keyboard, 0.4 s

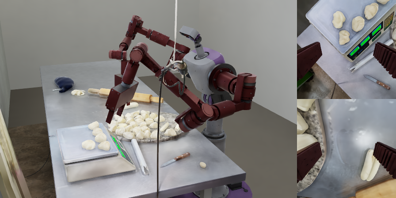R -153 739 1981, -4 100 0, -61 -3 79, 79. L -146 560 1317, -34 93 16, 42 0 91, 80. Camera 827, 0 34 94, 100 0 0

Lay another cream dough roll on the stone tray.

R> a21 f10 w65 k1 e5 l2
